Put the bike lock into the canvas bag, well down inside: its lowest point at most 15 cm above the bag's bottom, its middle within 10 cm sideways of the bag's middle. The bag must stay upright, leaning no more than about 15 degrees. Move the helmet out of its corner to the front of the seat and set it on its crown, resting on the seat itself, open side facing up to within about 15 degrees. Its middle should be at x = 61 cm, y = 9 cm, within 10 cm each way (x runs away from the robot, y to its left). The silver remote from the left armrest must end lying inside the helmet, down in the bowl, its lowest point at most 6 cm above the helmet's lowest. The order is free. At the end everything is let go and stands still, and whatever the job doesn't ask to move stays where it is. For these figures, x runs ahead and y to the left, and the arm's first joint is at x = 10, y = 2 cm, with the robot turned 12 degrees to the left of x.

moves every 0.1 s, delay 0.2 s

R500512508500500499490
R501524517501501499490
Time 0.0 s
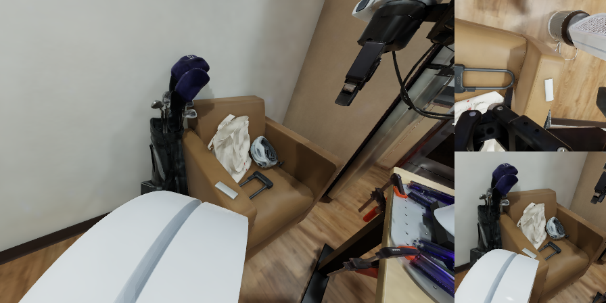C536 R566527334485598489433481429087e673420287

R501542530501502498494
R501555541502502498500
R501563548502501497500
R500567550503501497500
R499568551503500497500
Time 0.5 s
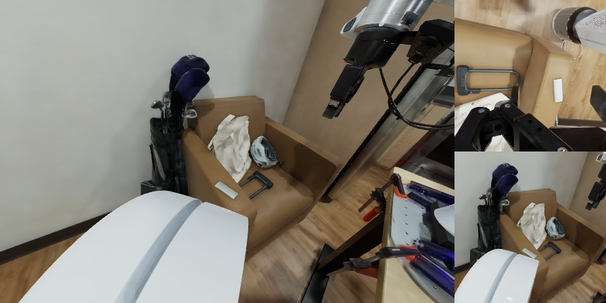C536 R567538340486598489430482431077e666419292

R498567551503500497500
R496565551502500497500
R495564552502501497500
R494565553502501497500
R493566554503500497500
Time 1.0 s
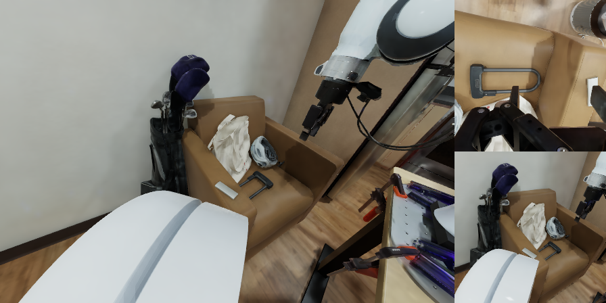C536 R569562356489599492427486433078e647422308

R493567554503500497500
R493568554503500497500
R494568555502500497500
R494568555502500497500
R494568556503501497500
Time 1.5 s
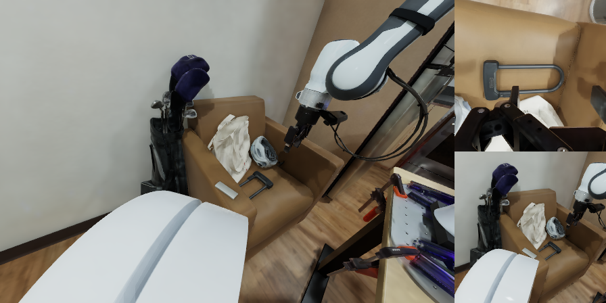C536 R569585372493600494425491435078e630433325

R494569556503501497500
R493569555503500498500
R493570554503500498500
R494571553503500498500
R494573551503500498500
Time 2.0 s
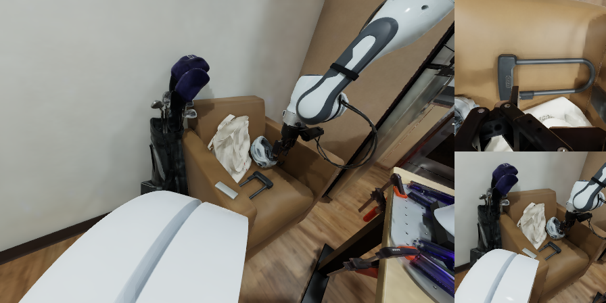C536 R570608388497600496422495437078e617451341

R494575548503499499500
R493576546503499499500
R493575542503499500500
R493574540503499500500
R493566535503498500500
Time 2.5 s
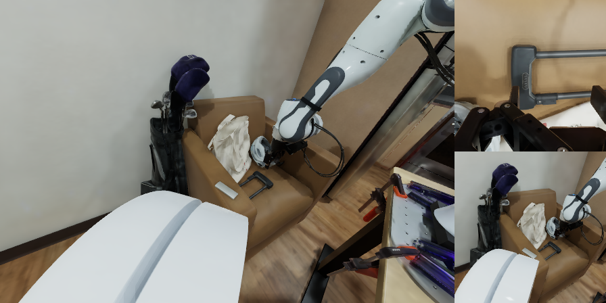C536 R570633401500600497421498439078e610474352

R493560531503498500500
R493548527503498500500
R493539523
R494524519
R495513515
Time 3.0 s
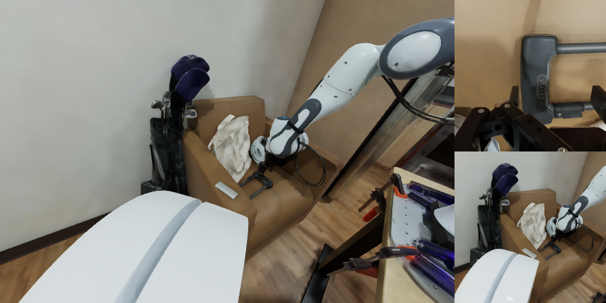C536 R570655409500600499421499439078e609496356

R496505512
R497501510
R499499508
R500500506
R501501504
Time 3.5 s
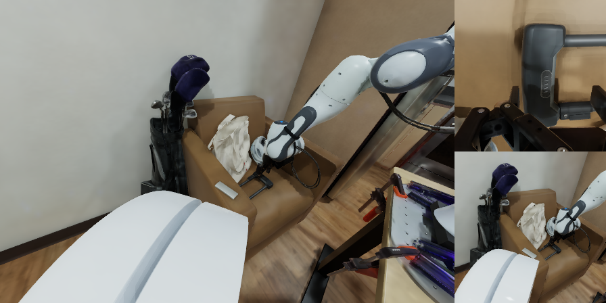C536 R568659412500600500421500438078e609503356

R501502501
hold
hold
hold
hold
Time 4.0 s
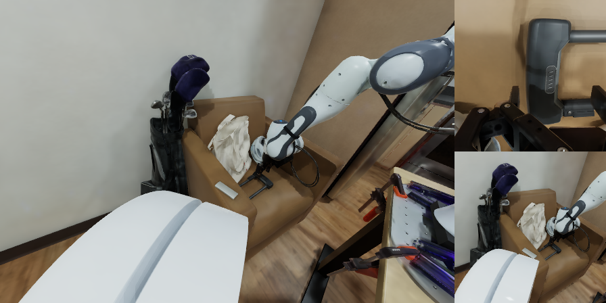C536 R569660414500600500422500438078e610504357

R499498499
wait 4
R501507498
R503516498
R504523498
R504529499
R502530501
R500529503
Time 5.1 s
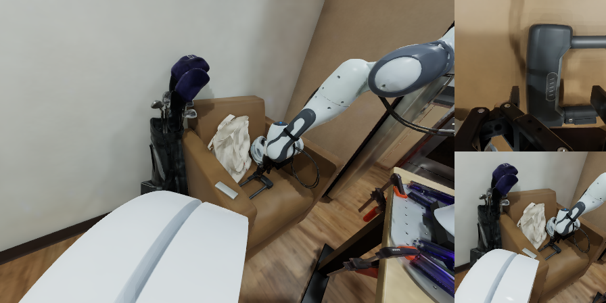C536 R570663412501600499422500438078e610506357

R498525505
R497521506
R498514506
R498509505
R499506505
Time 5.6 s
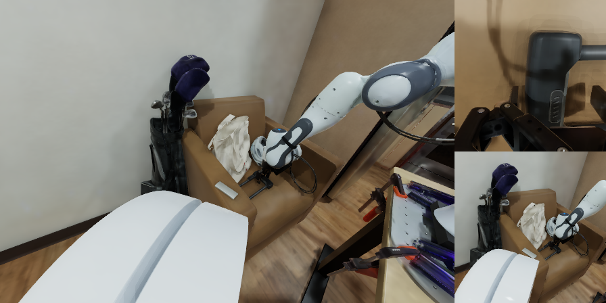C536 R570671412501600499422500437078e610514356

R500504504
R500503504
R501503503
R501503502
R501503502
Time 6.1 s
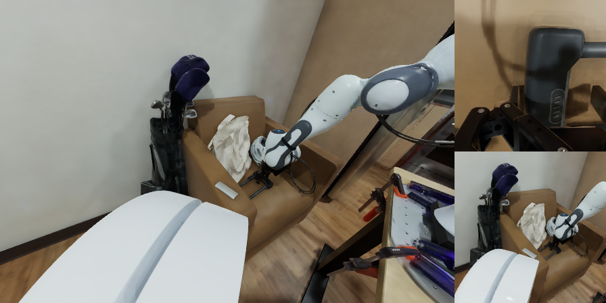C536 R570672412500600500422500437078e611516356

R501502501
hold
hold
hold
hold
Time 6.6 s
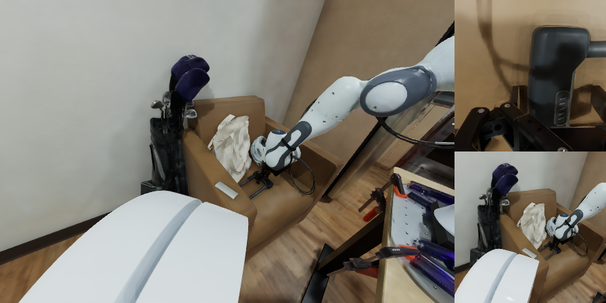C536 R570673413500600500421500438078e611517356

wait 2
R500499499499500500460
R500499499499500500460
R500499499499500500460
R500499499499500500460
R499499498499500501460
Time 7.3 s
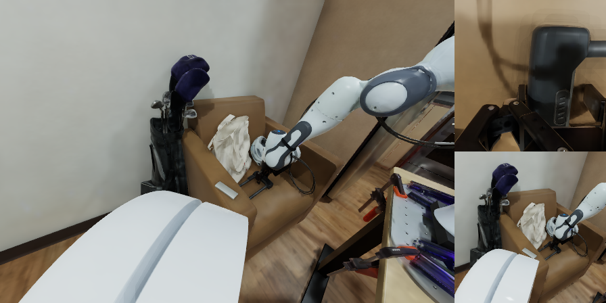C536 R570673413500600500422500438060e611517356

R499499498499500501460
R499499498499500501460
R499499498
R499499498
hold
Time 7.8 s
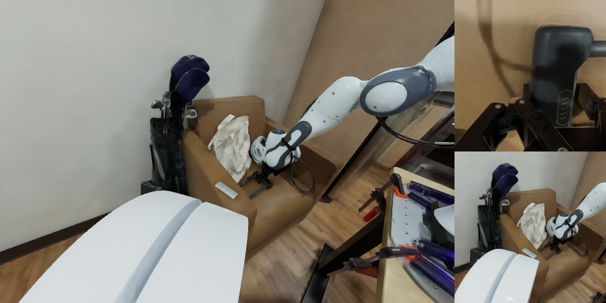C536 R570673413500600500421500438055e611517356

hold
hold
hold
R500494497498495502490
R500489495496491504490
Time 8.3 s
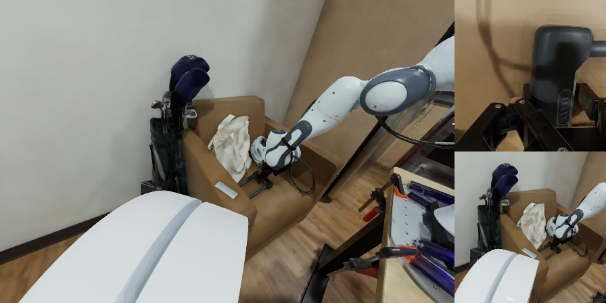C536 R570673413500600500421499439055e612517357

R501487491496485504490
R503484489497481504490
R504485488499477502490
R504486487500475501490
R504486489502475500490
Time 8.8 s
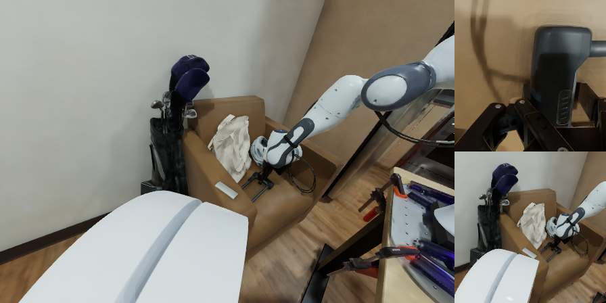C536 R570672411496600495432494427055e615516359

R504486490503475500490
R504486490503474500490
R504486491503474500490
R505486491503475500490
R505486492503475500490
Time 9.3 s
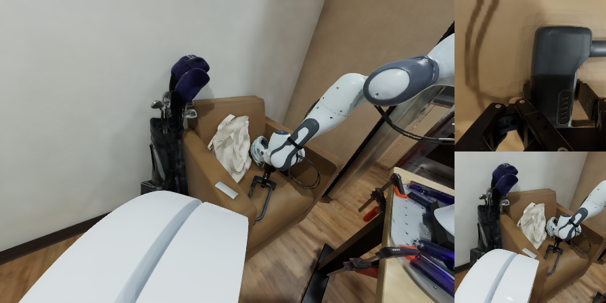C536 R572672406498600495460494409055e616514361

R505486493503478500490
R505486494503480500490
R504487496504484500490
R504488498504486500490
R504489499506489500490
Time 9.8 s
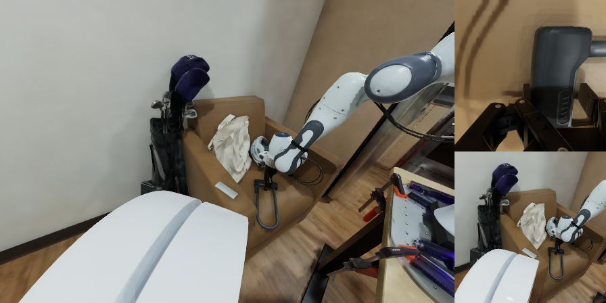C536 R573672402500600496488496401055e615512361

R504491500507491499490
R504493501508492499490
R505495501508493499490
R505494501507495499490
R505494502505497499490
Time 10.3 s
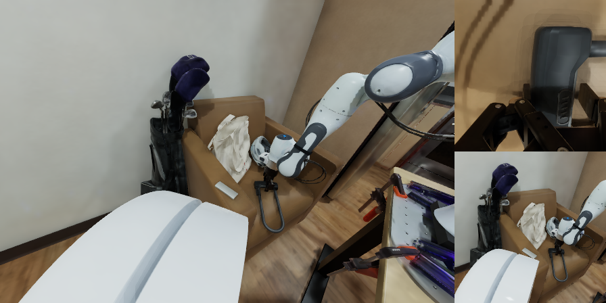C536 R573672401499600500501500400055e614511360

R506495502504498499490
R506495503504499499490
R506495503504499499490
R506495503503499498490
R506495503502500498490
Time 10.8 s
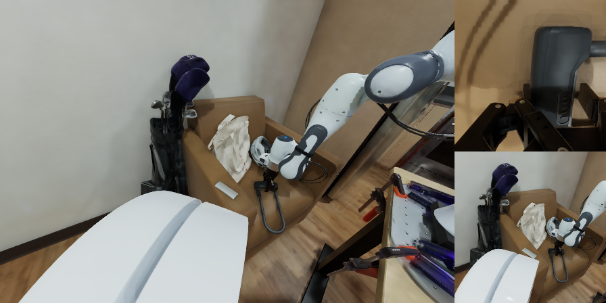C536 R572672400498600503504503400055e613511359

R504496504
R502496505
R500496505
R498496504
R496496503
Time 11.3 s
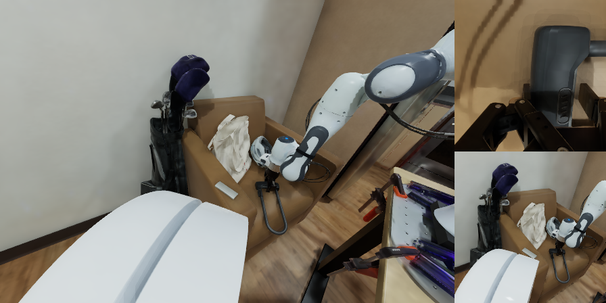C536 R575672400500600505505505400055e611510357

R496497501
R495498500
R496499499
R497500498
R497500497
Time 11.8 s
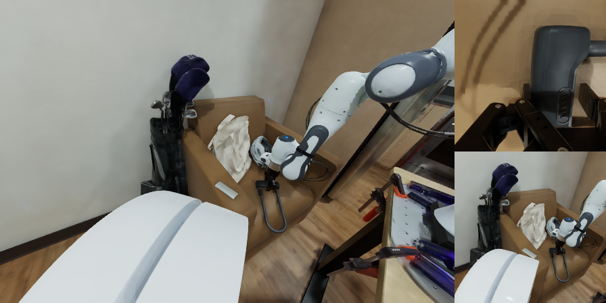C536 R575671402500600506504506400055e611509358

R498500498
R499500498
hold
hold
hold
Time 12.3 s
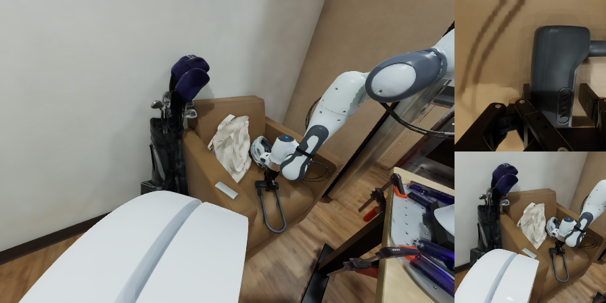C536 R574671401500600506504506400055e611509358

hold
R501500500500500500514
R501500500500500500512
R501500500500500500512
R502502499500500500506
R505507495
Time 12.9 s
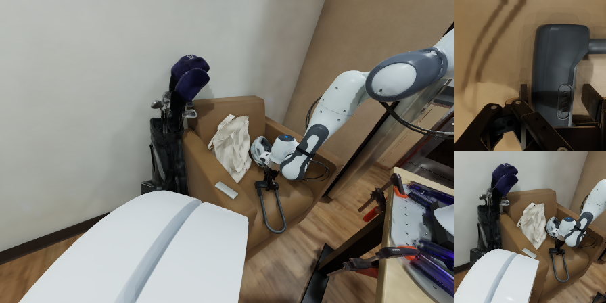C536 R573670402499600506504506400064e611509358

R506510494
R504510496
R501508499
R499506501
R498505503
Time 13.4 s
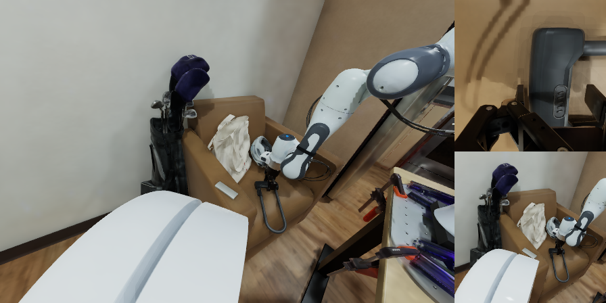C536 R574670401500600505504505400067e611508358

R497504504
R496489505
R496475504
R498461497
R500450489
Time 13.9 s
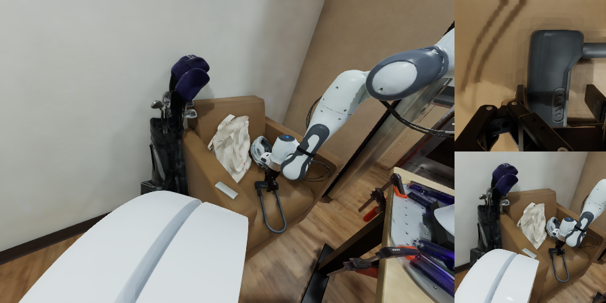C536 R574670401500600505504505400067e611507358

R504456464498500499500
R507465441497500498500
R509477424497500498500
R510485416497500498500
R512488416
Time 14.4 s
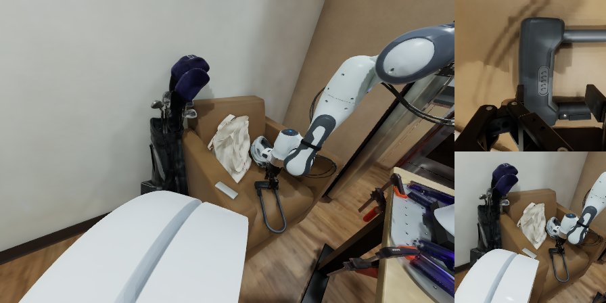C536 R572661394498600505505505400067e609498356

R513488420498501498500
R514488425
R514488429499502498500
R513495436500503498500
R512503441500503498500
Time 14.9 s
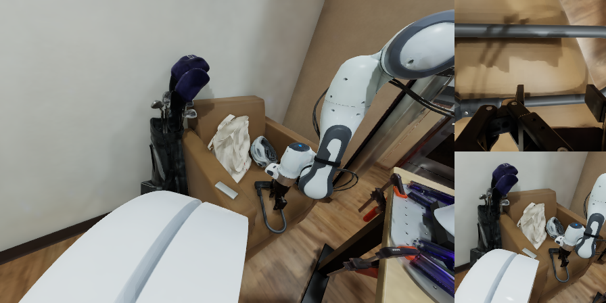C536 R573662363499600500507500400067e600495346

R510512453501503499500
R508520463
R508523475502502500500
R506523484502502500500
R503516494502502500500
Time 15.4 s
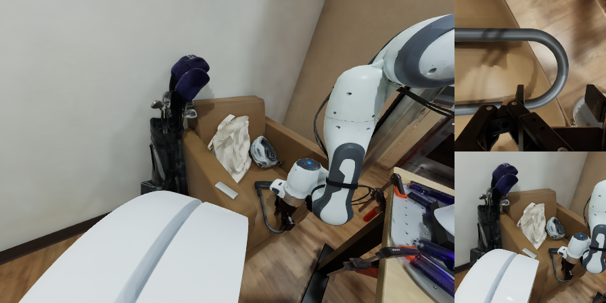C536 R575666341500600498506498400067e593497336

R500510501503502500500
R499504504503502500500
R499500505503502500500
R500499505503502500500
R500499505502502500500
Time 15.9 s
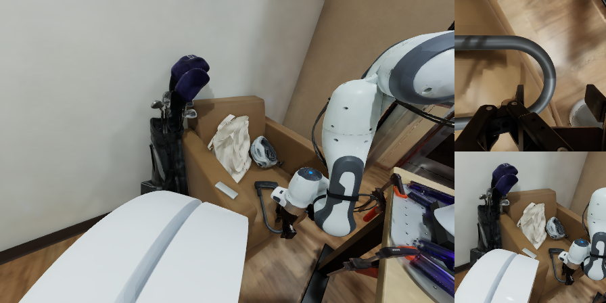C536 R576671337500600498506498400067e591503333

R501499504
R502499503
R502499503
R502499502
hold
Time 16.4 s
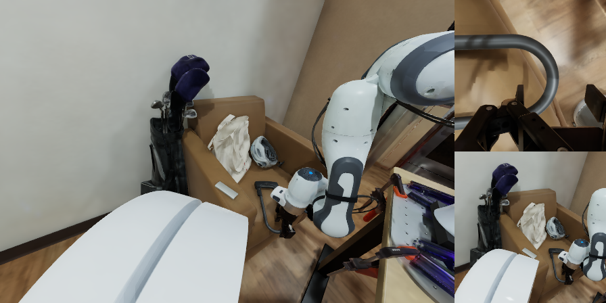C536 R576671338500600499504499400067e591503332

hold
hold
hold
hold
hold
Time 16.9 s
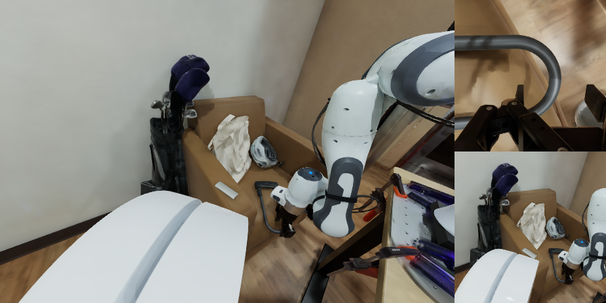C536 R576671339500600500504500400067e591503332

hold
R502505497500500500468
R502510496500500500468
R501519495500500500472
R500526496500500500482
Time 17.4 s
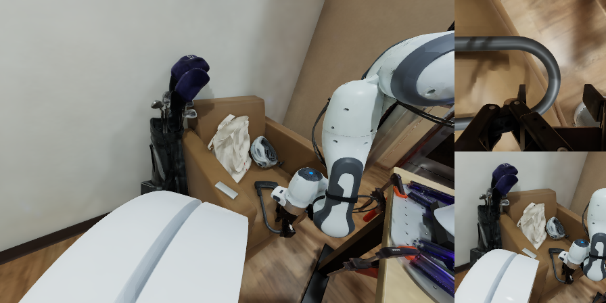C536 R576671338500600500505500400059e591504332

R496532498500500500491
R494535499
R493532500
R493529500
R493521500
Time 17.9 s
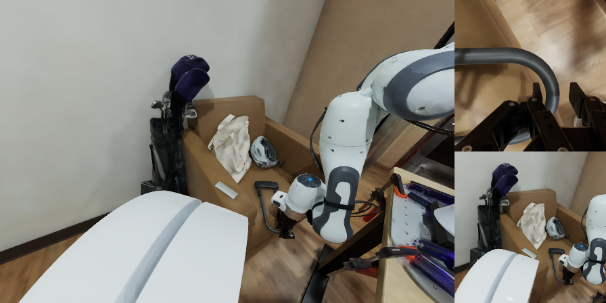C536 R578678337501600499505499400035e591510331

R493514500
R493509500
R493506500
R495504499
R498503499
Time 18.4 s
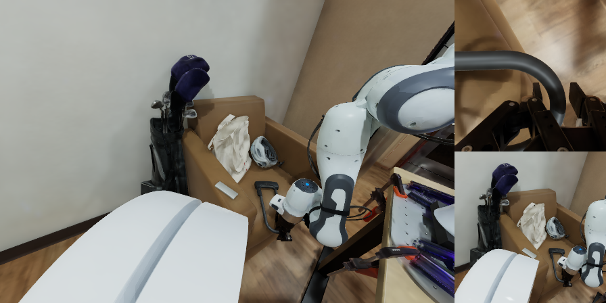C536 R578684338500600500505500400035e592515331

R500502498
hold
hold
hold
hold
